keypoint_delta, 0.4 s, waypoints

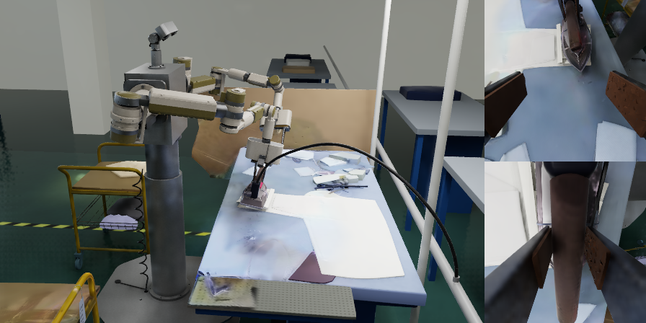R 72 757 1871, -17 99 3, -97 -17 19, 30. L 146 673 2111, -13 71 -69, -96 7 26, 83. Camera 869, 0 34 94, 100 0 0

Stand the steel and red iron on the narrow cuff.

R500503500470495507529505496 L497504496494499502503499498
